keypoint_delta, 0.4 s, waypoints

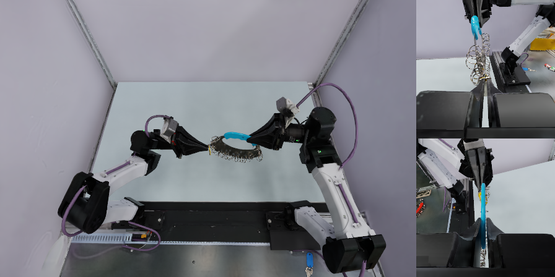R 127 613 371, -99 3 12, 12 18 98, 7. L -24 664 370, 97 -19 -11, -12 -3 -99, 3. Camera 967, -1 86 52, 100 1 0

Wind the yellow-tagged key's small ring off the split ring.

R503492501500496507498492494 L498497498501497507499497498
